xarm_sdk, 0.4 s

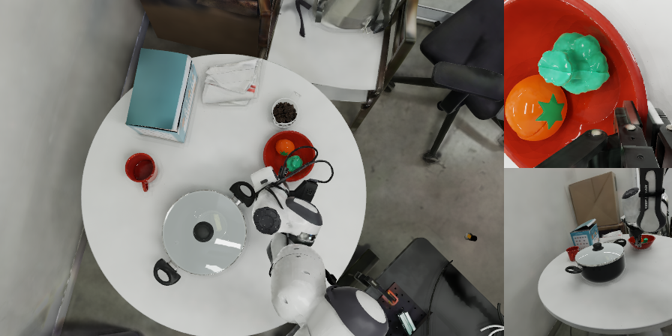R 597 -154 47, 19 -42 -89, -38 80 -46, 8. Camera 519 52 1471, 11 -11 -99, -70 -71 0
arm.set_servo_cartesian([597.5, -153.6, 47.3, -152.6, -0.2, -155.0])
arm.set_gripper_position(82)

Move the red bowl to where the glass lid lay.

arm.set_servo_cartesian([595.4, -151.2, 49.7, -153.1, -0.5, -155.3])
arm.set_gripper_position(0)
